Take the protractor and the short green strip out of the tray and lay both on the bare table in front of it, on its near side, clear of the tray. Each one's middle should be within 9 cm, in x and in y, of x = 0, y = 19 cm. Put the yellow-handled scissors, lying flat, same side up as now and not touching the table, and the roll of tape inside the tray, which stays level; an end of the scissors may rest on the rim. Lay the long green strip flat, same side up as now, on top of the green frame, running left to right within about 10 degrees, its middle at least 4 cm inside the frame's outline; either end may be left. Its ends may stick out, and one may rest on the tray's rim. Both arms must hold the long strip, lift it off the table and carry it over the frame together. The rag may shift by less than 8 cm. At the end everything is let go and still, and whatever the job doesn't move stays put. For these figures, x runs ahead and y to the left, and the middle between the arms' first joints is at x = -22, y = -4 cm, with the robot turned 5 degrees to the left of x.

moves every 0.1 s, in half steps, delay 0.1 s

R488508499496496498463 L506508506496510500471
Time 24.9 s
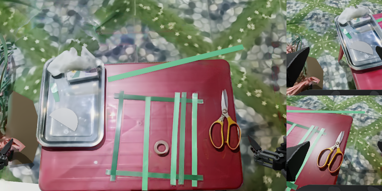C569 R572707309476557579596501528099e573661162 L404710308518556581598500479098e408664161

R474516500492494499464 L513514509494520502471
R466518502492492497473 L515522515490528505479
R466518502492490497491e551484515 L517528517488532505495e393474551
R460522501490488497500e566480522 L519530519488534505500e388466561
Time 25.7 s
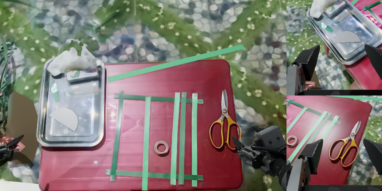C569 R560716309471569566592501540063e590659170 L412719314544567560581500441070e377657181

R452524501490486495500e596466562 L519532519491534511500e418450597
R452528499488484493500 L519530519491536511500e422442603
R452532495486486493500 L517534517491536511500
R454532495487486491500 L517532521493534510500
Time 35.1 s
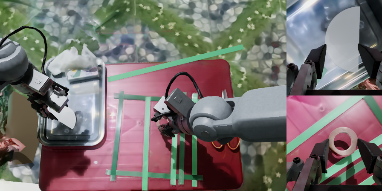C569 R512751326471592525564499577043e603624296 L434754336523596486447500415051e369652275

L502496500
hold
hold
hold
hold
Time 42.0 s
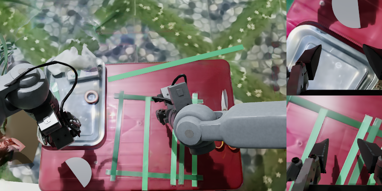C569 R517748336488589543596499528045e605638291 L442748313512597479413500450065e366645274

R571500477502516500500e550500441 L474498568502508502471e514482531
R571502475502516502500e548504437 L471500574504508502479
R569500476500516502500 L469502572504506502494
R569498478500516500500 L467502572502506502500
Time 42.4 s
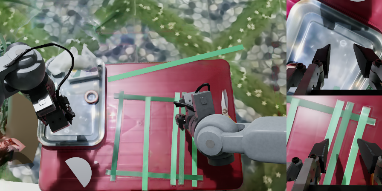C569 R532748332493589546599499517045e614637280 L438748325511597480410501456037e369644280

R567500478502516500500 L469500574502506502500
R569504476502516502500e536494438 L469502576504506502500
R569504476500516502500e534494436 L471504574504506502500e524484537
R563502480502514500500 L472504566502504502500e524480535
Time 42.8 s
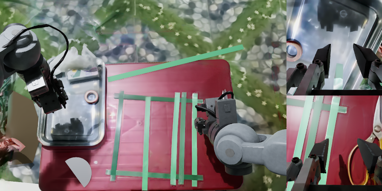C569 R546748328498588547600499506045e621635270 L432749339509598481408501462037e373644285

R539500487502510500500 L477500546
R529510486500510500500 L482510533502502502500
R525516490500510502500 L488516529502506500500
R527520490500508500500 L489518523
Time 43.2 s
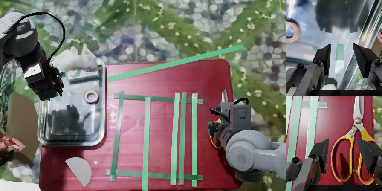C569 R554749326502588548600499498045e624634264 L429750348508598482406501465037e377642290

R526516492502508498500 L487516519502502502500e513490515
R520512493500506500500 L491512517e511486515
R518510495500506500500 L493506514502502502500
R516508497 L493504514
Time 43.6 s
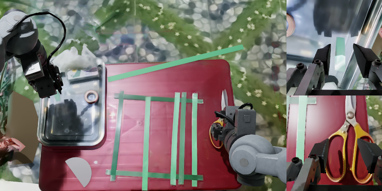C569 R558752325504587549600500493045e625634262 L427753352507598483406501467037e380641293

R514508495500504498500 L495506510500502500500
R514508495 L497506510
R514508497500504500500 L495508508
R512506497 L495506508500502500500
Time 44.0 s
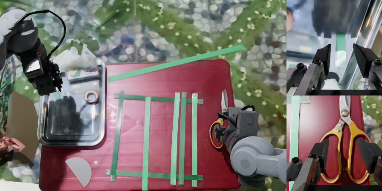C569 R560754324505587549600499491045e625634262 L426754354506598483405501468037e381642294

R508504497 L498502504e505488508
R504502498 Le502488506
L498498502
hold
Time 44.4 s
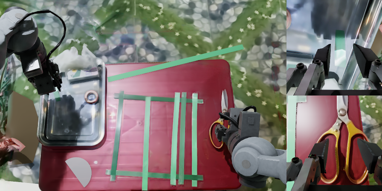C569 R561754324505587549600499490045e625634261 L426755354506598483405501469037e382641295

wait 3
R502504498 L500502504
R502508498 L500508506
R500512498 L502510506
R498512500 L502512502
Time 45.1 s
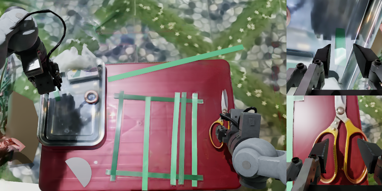C569 R562756323506587549599499490045e625635261 L426756355506598483405500469037e383641296

R498512500 L500512504
R498510500 L502512504
R496506500 L502508502e507490510
R496508500 L502508500e507488510
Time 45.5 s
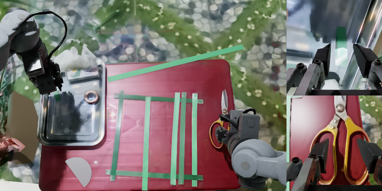C569 R562757323506587549599499490045e625636262 L426758356506598483405501469037e384642296

R498510500 L498508502
R498512500 L498510502
R498506500 L500510500
R496502500 L500508498
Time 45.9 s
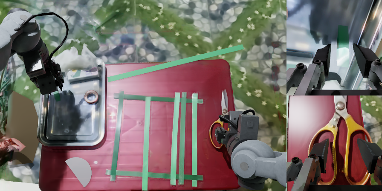C569 R562759323506587549599499490045e624636263 L426760356506598483405501469037e385641298

L500508498
L500508498e505490508
L500508496e507488508
R500500500 L500500500
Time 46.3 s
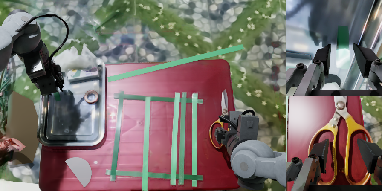C569 R562759323506587549599499490045e624637263 L426761356507598483405501469037e386641298

hold
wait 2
R502502500
L500502500
R500504500500500500460 L500502500500500500476
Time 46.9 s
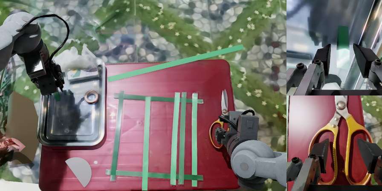C569 R562760323506587549599499490045e624637263 L426761356506598483405501469037e386640299

R498504500500500500460 L500504500500500500476
R498502500500500500467 L500504498500500500483
R498502500500500500474 L500502498500500500495
R498490500500500500474 L500490498
